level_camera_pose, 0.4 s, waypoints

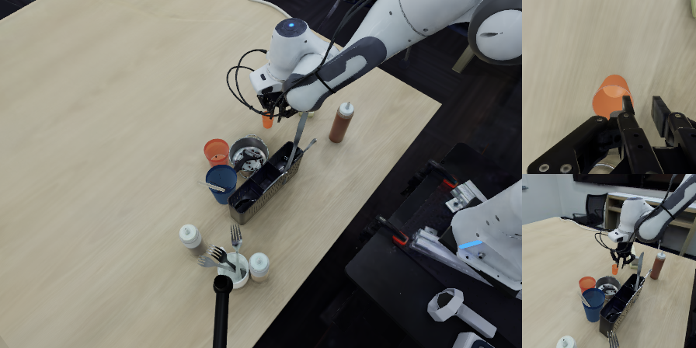R 51 858 639, -6 100 2, 91 6 -41, 24. Camera 921, 0 89 45, 100 0 0
R513715410494600502591506459024

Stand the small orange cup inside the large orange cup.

R511716410493600504590508458024
